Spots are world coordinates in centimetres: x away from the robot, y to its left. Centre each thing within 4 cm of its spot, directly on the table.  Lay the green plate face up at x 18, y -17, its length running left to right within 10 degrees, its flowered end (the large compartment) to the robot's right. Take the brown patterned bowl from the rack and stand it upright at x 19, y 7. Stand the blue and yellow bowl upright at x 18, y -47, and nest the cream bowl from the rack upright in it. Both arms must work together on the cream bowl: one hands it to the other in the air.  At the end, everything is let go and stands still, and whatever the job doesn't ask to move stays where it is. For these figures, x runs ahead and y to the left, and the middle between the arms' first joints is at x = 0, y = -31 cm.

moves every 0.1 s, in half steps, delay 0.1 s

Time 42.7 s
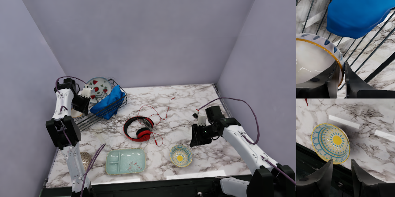C549 R559688336454585524587539529034 L402686390521593530592491462008

L497420490520512507494
L506438458511520511494
L528466401497530514494
L541456374499536518494
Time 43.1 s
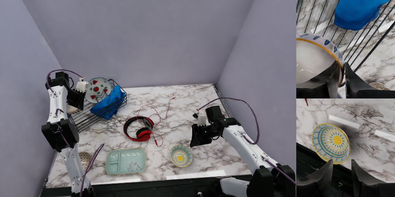C549 R559688336454585524587539529034 L403675381521592533589495455008

L560452359503544522494
L570452362508548527494
R492494496498490498500 L588470371508554527494
R486490491496480494500 L595492375505556524494
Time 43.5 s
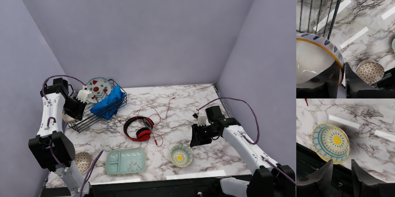C549 R559688336454585523587539529034 L414666359521593531580502440008

R474478495494466492500 L603510386503554524494
R470464502495456490500 L608518396503552522494
R457446522496446492500 L621524411505548518494
R446438531496438494500 L628528425507544516494
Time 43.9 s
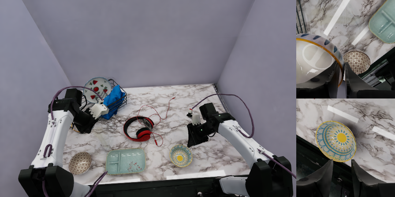C549 R553685337453587512582538543034 L434664339522594527558510419008

R431434544500434496500 L640536442507542512494
R421432550502430498500 L647542454508540508494
R411436551510430501500 L654554471506540506494
R403442549516430503500 L659562483506538506494
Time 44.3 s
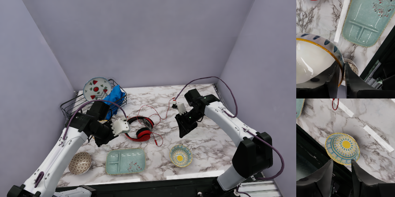C549 R539675349453588500565534568034 L459667327527594522530513406008

R402454532524434501500 L666556497510536503494
R405462521530434500500 L676552510512536499494
R416474505532438500500 L677552518512536497494
R424480500532442500500 L679546524514538493494
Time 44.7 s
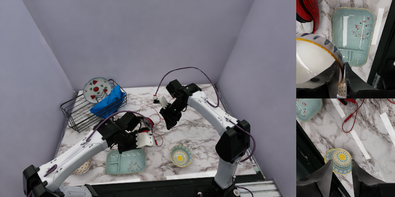C549 R522669354452588496538524589034 L484675322531594514505513401008

R444490499526450499500 L671542530517538491494
R456494501522458499500 L663542529517540491494
R476498505516468499500 L619546523514534497494
R488498503510474499500 L583548515512528501494
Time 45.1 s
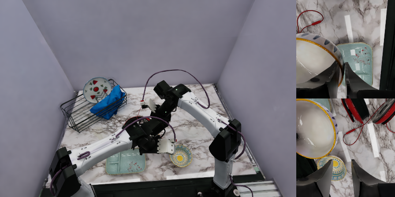C549 R513669352453588495517515597034 L507682324535593510486516402008

R498496506508482498500 L545536511510518501494
R500494506506488498500 L527520510508512500494
R502492502504492498500 L521514511508508498494
R502492502502494500500 L518514509506506500494
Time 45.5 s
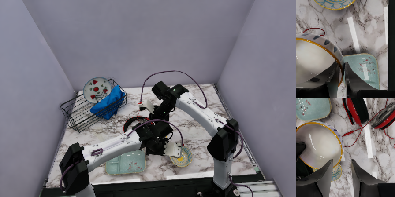C549 R513670353453588494512513599034 L510685324535593509480517403008

R500492502 L518514509506504500494
R500492502 L518514509506504500494
R500494502 L516512509506504500494
L510506509
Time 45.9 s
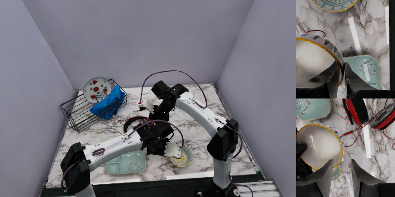C549 R512669353453588494510512599034 L512686325535593509478518404008

L504502506
L500500506
hold
hold
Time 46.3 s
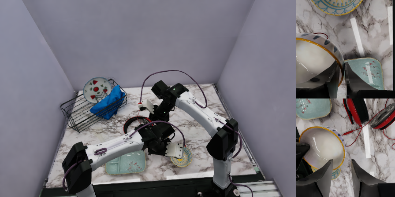C549 R513669353454589494509512599034 L513686326536593511478520405008

hold
hold
L498502498
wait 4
R489510509512502507500
R481518521521504513500
R483536511519504513500
